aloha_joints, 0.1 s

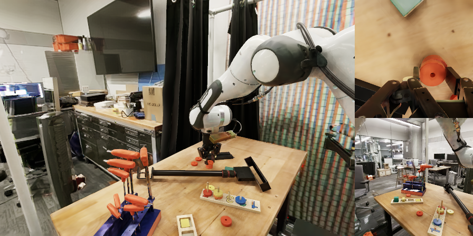R joints 0 33 -23 -105 16 135 -15, 602 -238 32, -2 -2 -100, 28 96 -2, 36. Camera 135 456 475, 69 -68 -24, -71 -70 -3
[-0.007, 0.574, -0.397, -1.829, 0.284, 2.356, -0.270, 0.45]

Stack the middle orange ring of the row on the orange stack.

[-0.013, 0.575, -0.387, -1.832, 0.314, 2.366, -0.264, 0.00]
